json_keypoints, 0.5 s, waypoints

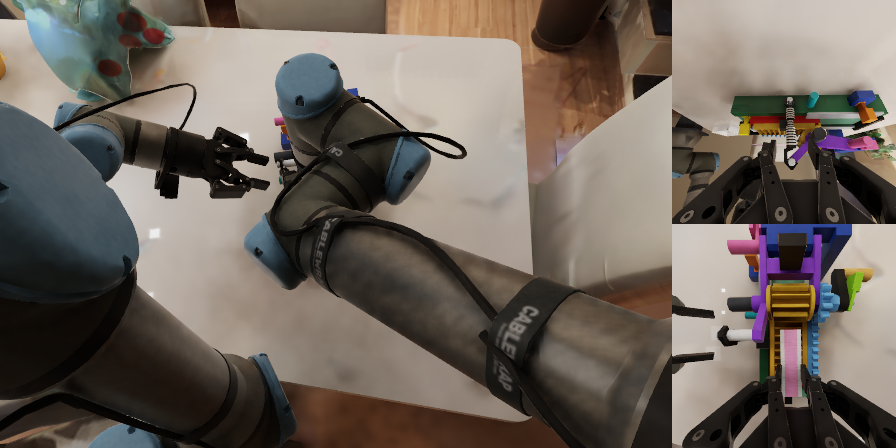R 465 140 122, 16 4 -99, 27 -96 0, 31. L 491 267 133, 21 -79 -58, 97 26 0, 51. Camera 84 12 758, 45 15 -88, 16 -98 -8
{"right": {"points": [445.8, 135.2, 240.2, 458.5, 164.9, 121.9, 472.3, 115.7, 122.1]}, "left": {"points": [466.0, 361.2, 202.8, 525.4, 275.8, 133.2, 456.3, 257.5, 133.4]}}

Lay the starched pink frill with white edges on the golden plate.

{"right": {"points": [447.2, 139.4, 233.2, 464.4, 153.6, 114.9, 469.6, 134.3, 115.0]}, "left": {"points": [465.9, 361.0, 203.1, 525.4, 275.8, 133.1, 456.1, 257.5, 133.2]}}
